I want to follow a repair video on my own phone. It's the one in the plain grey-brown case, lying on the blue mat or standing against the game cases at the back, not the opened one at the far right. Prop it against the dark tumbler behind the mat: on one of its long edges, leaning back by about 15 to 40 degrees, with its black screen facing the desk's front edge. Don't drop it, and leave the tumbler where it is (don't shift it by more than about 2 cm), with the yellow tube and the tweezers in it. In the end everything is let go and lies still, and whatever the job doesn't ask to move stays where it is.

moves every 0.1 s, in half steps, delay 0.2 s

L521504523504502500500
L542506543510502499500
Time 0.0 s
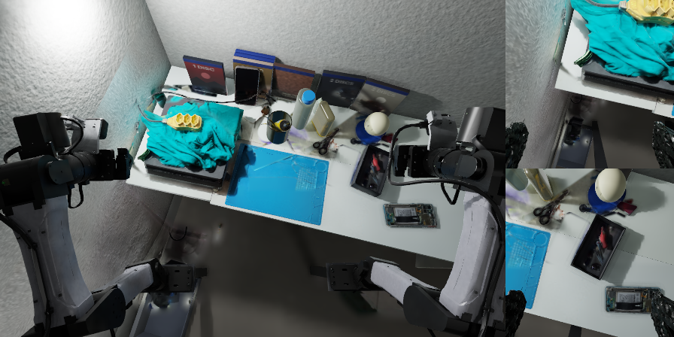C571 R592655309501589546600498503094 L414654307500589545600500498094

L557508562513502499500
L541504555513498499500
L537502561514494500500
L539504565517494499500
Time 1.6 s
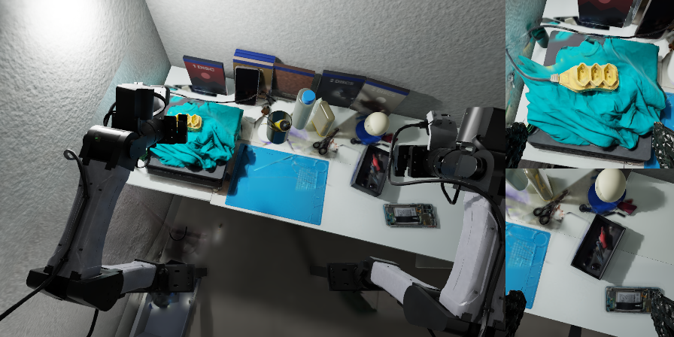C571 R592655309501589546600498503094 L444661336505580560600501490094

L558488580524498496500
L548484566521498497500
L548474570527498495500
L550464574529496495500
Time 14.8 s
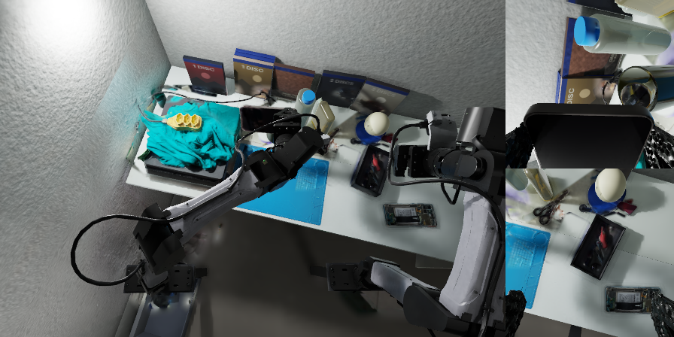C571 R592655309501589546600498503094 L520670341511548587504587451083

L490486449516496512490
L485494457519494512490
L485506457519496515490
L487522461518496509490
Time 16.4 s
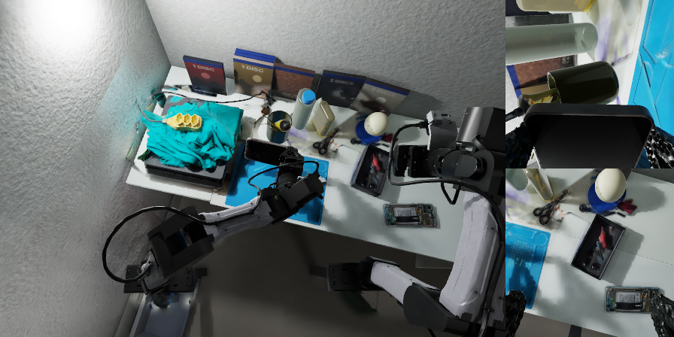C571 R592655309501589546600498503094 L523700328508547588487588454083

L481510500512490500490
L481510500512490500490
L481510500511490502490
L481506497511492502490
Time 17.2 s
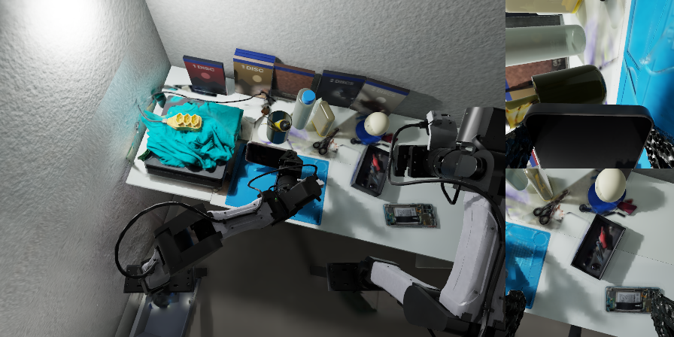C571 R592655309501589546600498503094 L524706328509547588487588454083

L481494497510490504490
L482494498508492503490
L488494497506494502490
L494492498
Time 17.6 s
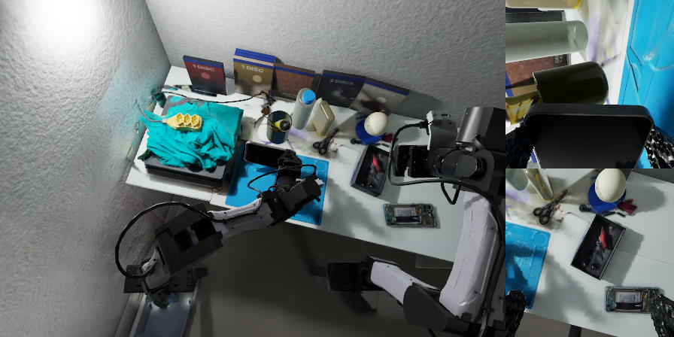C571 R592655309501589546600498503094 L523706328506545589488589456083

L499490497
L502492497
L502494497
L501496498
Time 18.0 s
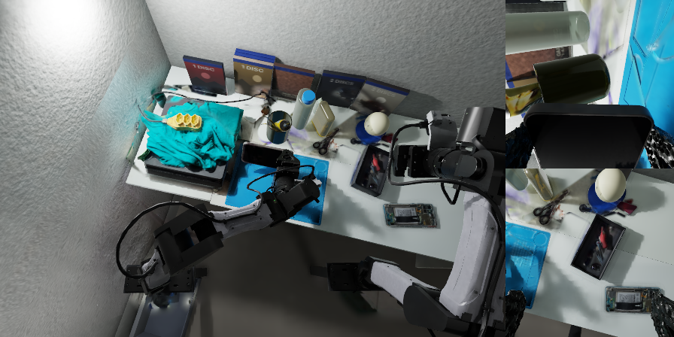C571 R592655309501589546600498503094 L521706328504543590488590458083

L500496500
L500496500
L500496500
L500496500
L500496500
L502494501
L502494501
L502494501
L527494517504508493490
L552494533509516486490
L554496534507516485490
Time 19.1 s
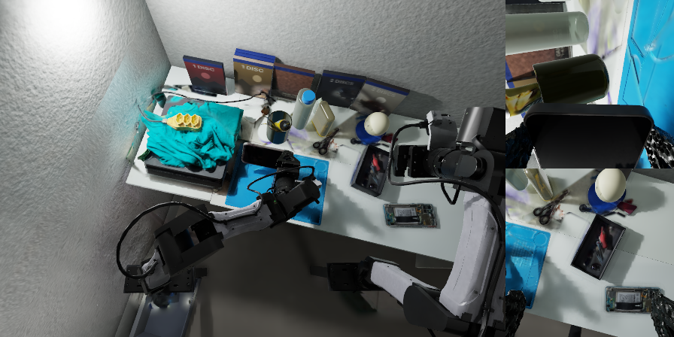C571 R592655309501589546600498503094 L521707328504543590487590458083

L559512542505518489490
L557528552504516490490
L551538558503514492490
L545542557502512494490
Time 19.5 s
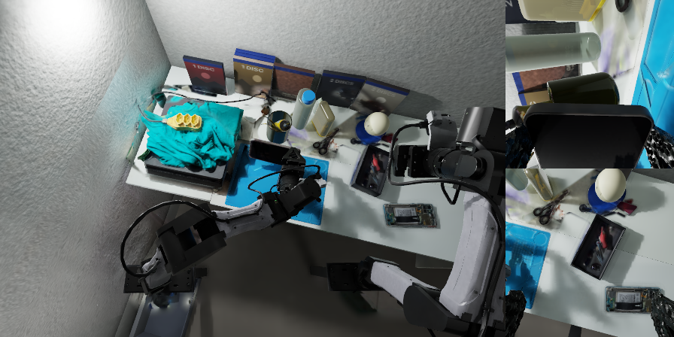C571 R592655309501589546600498503094 L527705330512539591490592462083

L536540549500508496490
L530536543500506496490
L525532535
L520532529
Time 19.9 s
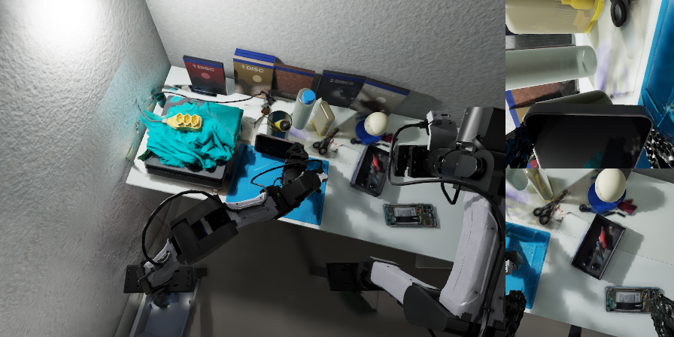C571 R592655309501589546600498503094 L531710336515539591490592462083

L517526525499504497490
L515520521
L516514520
L514514519
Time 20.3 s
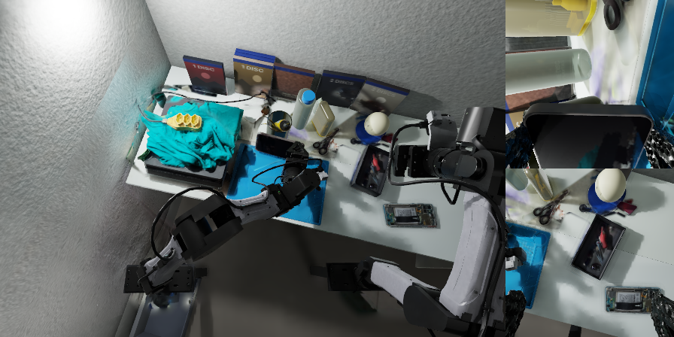C571 R592655309501589546600498503094 L531713339515539591489592463083

L515516517498504499514
L514520516
L508526510491504504510
L504534505483506508500
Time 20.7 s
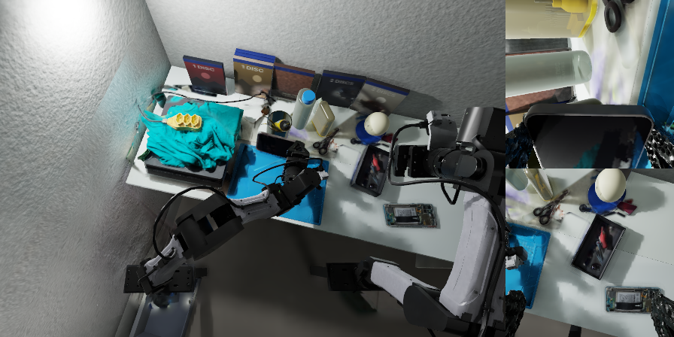C571 R592655309501589546600498503094 L532713339515538591489592463089

L502538504471510512500
L501542503462510516500
L499542502457510515500
L496540500457510515500
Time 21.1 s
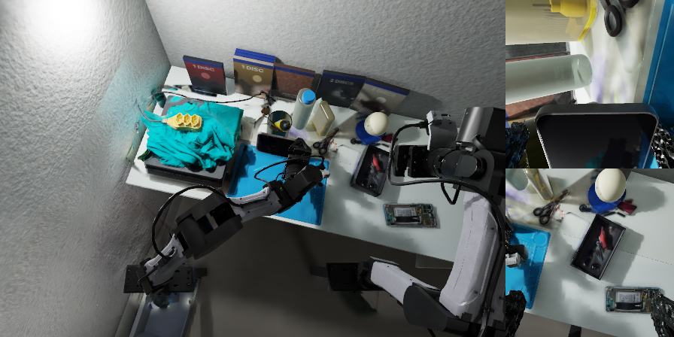C571 R592655309501589546600498503094 L533713341516543589486590459094

L493544496457508515500
L490548494456508517500
L488550493455508519500
L486558491454508520500
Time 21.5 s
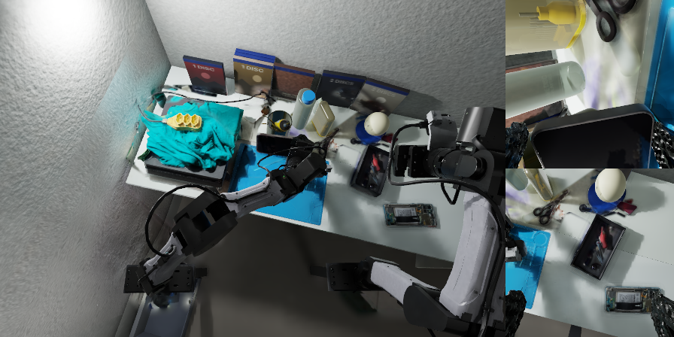C571 R592655309501589546600498503094 L535712342518556581480583448094

L482568487453506522500
L478576482449506524500
L476584475448506526500
L475586472447506528500
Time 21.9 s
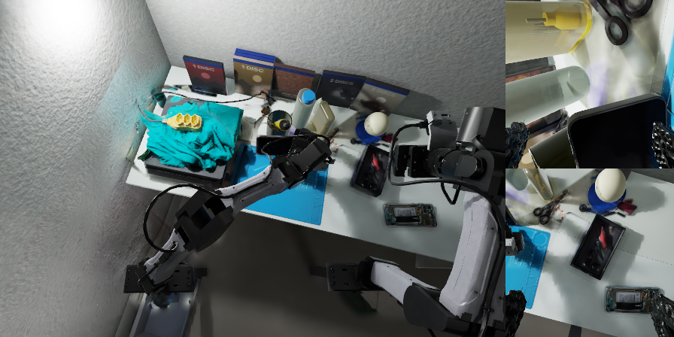C571 R592655309501589546600498503094 L536709345518565574476576439094

L483564468456504522500
L490540463464502515500
L493506444487498506500
L500478429504494498500
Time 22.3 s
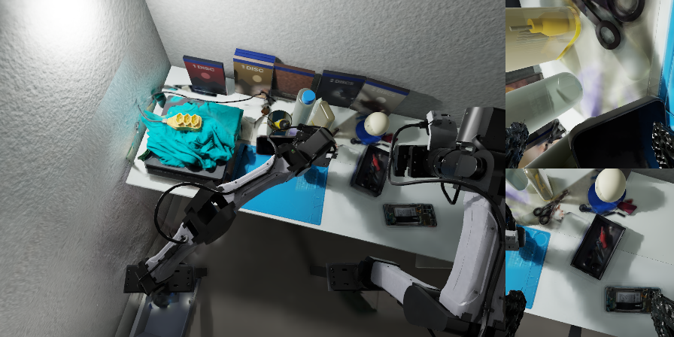C571 R592655309501589546600498503094 L537710347516574565471566431094

L494482420506496499500
L506458428508500495500
L508448450508500491500
L495462466504498493500
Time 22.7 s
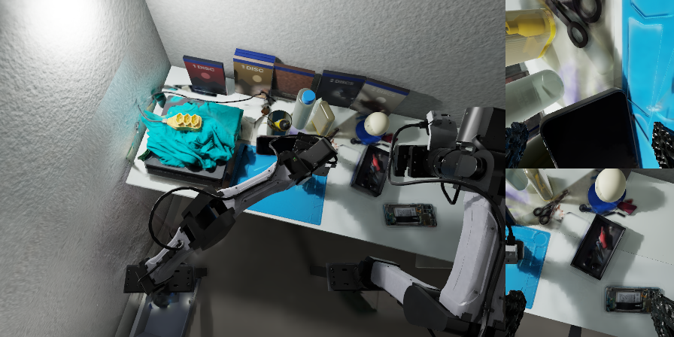C571 R592655309501589546600498503094 L535711339513576564469564430094

L486484470
L484496473
L486498470498498503500
L491494466
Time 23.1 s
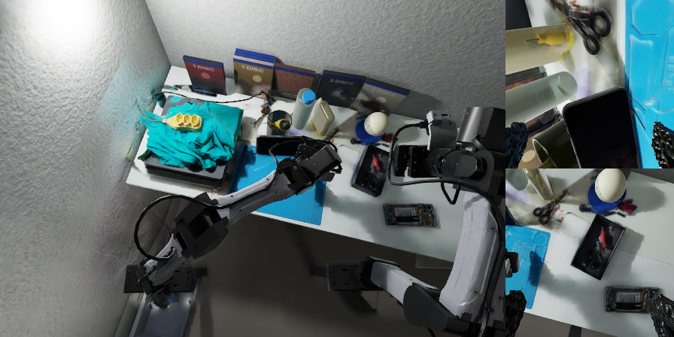C571 R592655309501589546600498503094 L538704334517572567471569434094

L492490464
L493488467
L490492475
L487498480
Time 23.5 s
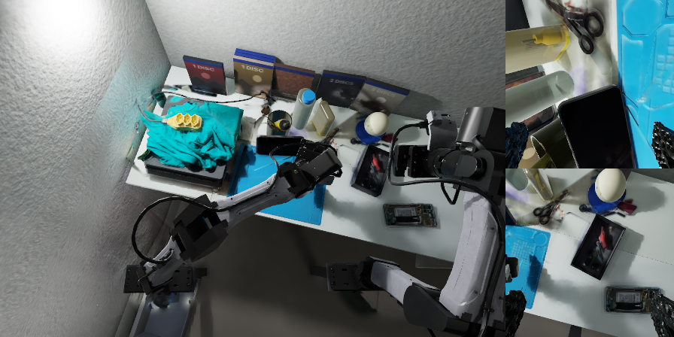C571 R592655309501589546600498503094 L538704331517572568470569434094

L487502483
L487502483
L489500484
L489500484
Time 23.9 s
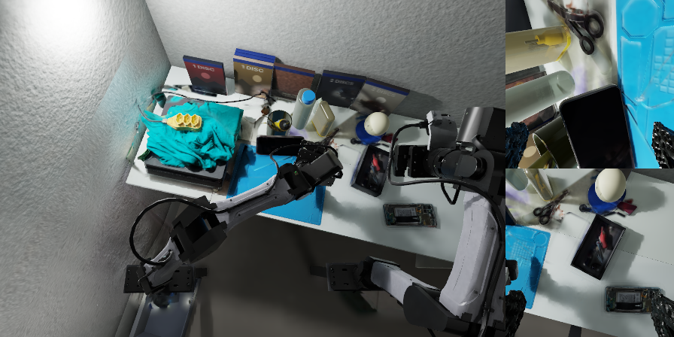C571 R592655309501589546600498503094 L538703331517571568470569434094

L489500484
L491502487
L491504492
L492508495
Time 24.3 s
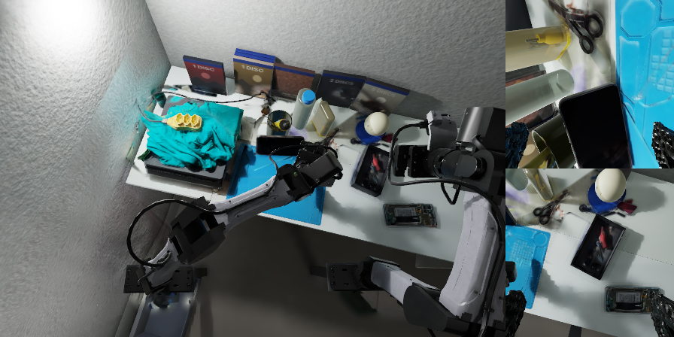C571 R592655309501589546600498503094 L537702329517571568472570434094

L492508497
L496506500
hold
hold
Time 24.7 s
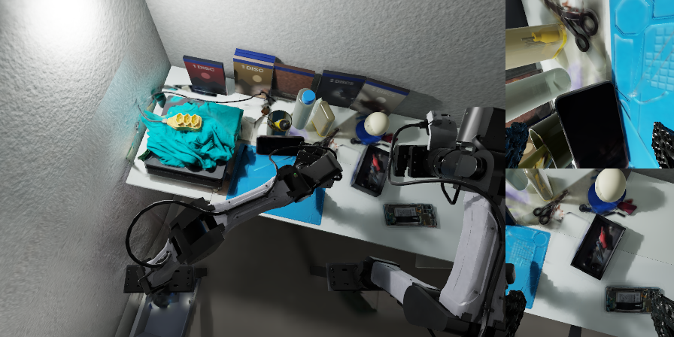C571 R592655309501589546600498503094 L536702329516572567471568433094

hold
hold
hold
hold
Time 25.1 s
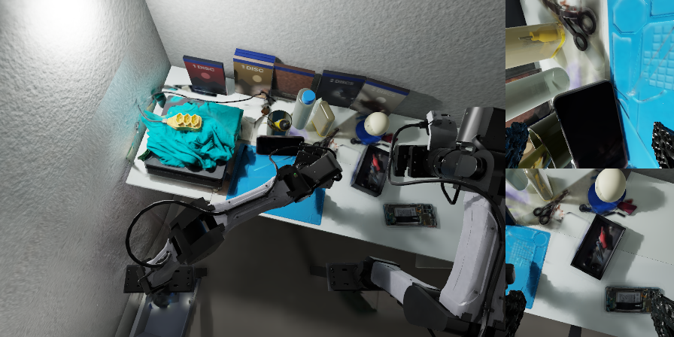C571 R592655309501589546600498503094 L536703328516573567471568433094

hold
hold
hold
hold
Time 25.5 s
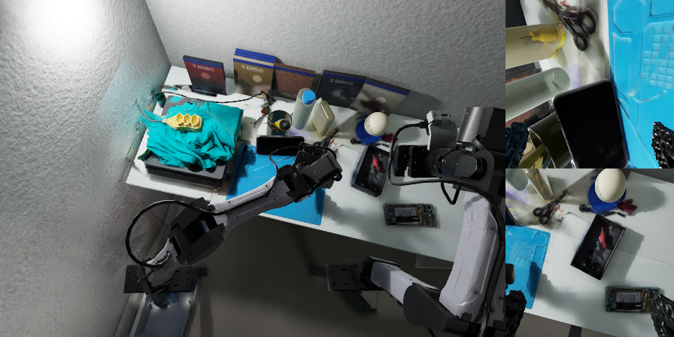C571 R592655309501589546600498503094 L536703328516573567471568433094

hold
hold
hold
hold
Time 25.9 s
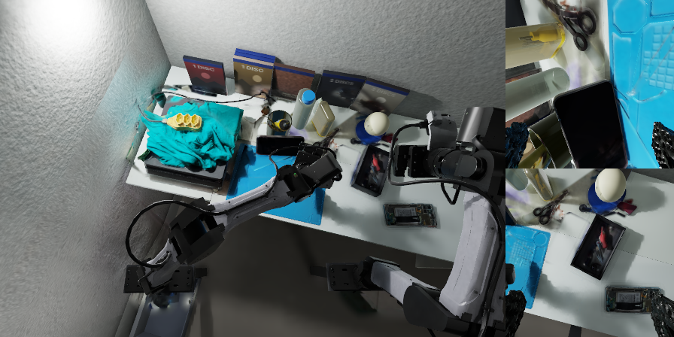C571 R592655309501589546600498503094 L536703328516573567471568433094

done
